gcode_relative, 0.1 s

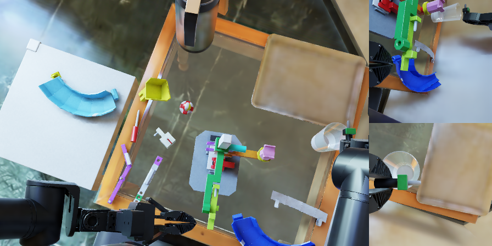R 413 -313 150, 27 4 -96, 28 -96 4, 15. L 127 -10 125, 23 -87 -43, -97 -26 0, 0. Camera 172 16 1086, 18 6 -98, 31 -95 0

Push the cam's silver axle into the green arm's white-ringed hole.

T1 G91 G1 X0.0 Y0.0 Z0.0 A0.0 B0.0 C0.0 S0.0
T2 G91 G1 X1.5 Y-8.5 Z-3.9 A0.0 B0.0 C0.0 S0.5
